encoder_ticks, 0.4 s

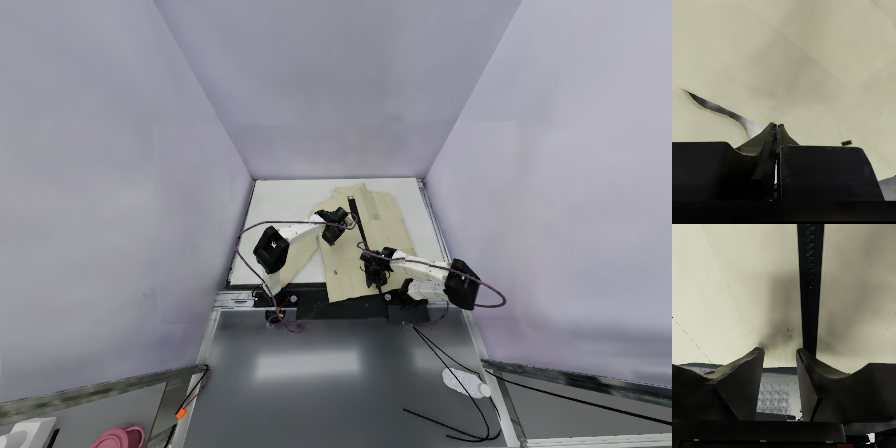R joints 55 69 36 -54 -4 55, 53 -154 45, -4 8 -100, 2 -100 -8, 33. L joints -46 107 82 -51 1 -1, 256 40 79, 14 -17 -97, -70 -71 2, 0. Camera -153 16 959, 51 0 -86, -1 -100 -1
2673,2836,2456,1430,1997,2669,33,1528,3271,2977,1466,2059,2032,0

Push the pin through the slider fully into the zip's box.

2669,2841,2452,1471,2002,2665,34,1530,3284,2960,1451,2055,2034,0
